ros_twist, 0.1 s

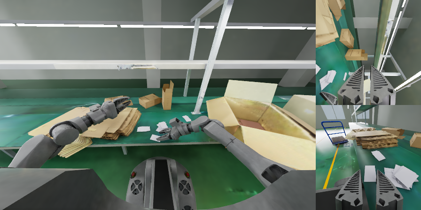R 247 12 48, 24 78 -58, 95 -30 -2, 58. L 304 224 326, 85 -53 0, 0 0 100, 23. Base. Head 0 30. Camera -236 26 609, 86 0 -51, 0 -100 0

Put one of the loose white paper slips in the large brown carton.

right_twist: {linear: {x: -0.001, y: 0.009, z: -0.008}, angular: {x: 0.00, y: 0.00, z: 0.00}}
right_gripper: {position: 0.060}
left_twist: {linear: {x: 0.000, y: 0.000, z: 0.000}, angular: {x: 0.00, y: 0.00, z: 0.00}}
left_gripper: {position: 0.025}
cmd_vel: {linear: {x: 0.000, y: 0.000}, angular: {z: 0.00}}
head: {pan: 0.00, tilt: 0.00}
